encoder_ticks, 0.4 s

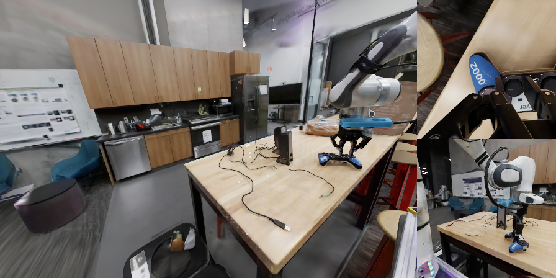R joints -26 -5 -25 -143 -1 134 13, 278 -336 59, -6 8 -100, 89 46 -1, 32. Camera 149 497 364, 81 -51 -30, -55 -83 -9
1754,1989,1766,417,2036,3578,2195,32

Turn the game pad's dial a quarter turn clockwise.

1750,1944,1771,445,2022,3511,2203,60
